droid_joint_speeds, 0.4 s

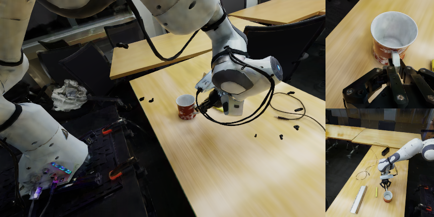R joints -21 54 10 -94 26 115 33, 555 15 73, -30 62 -72, 90 43 -1, 13. Camera 272 -415 558, 20 72 -67, 90 -40 -17

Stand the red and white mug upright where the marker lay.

[0.01, -0.01, -0.01, -0.01, 0.00, 0.00, -0.01, 1.00]
